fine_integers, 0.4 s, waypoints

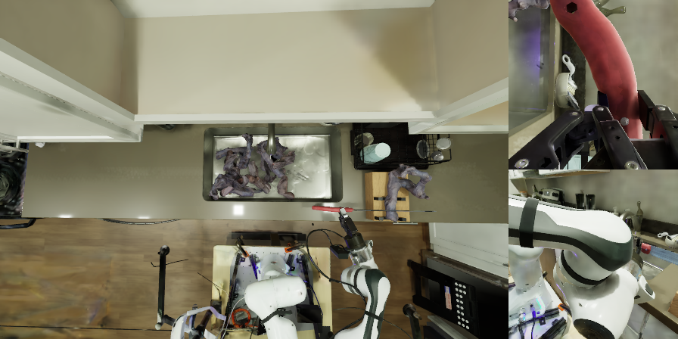R 352 -273 147, 91 41 0, -1 3 100, 32. Camera 420 54 1150, 9 6 -99, 5 -100 -6
35210,-27323,14741,9488,15260,14949,3187

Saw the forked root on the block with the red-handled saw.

35095,-34000,14097,9392,15621,14932,7
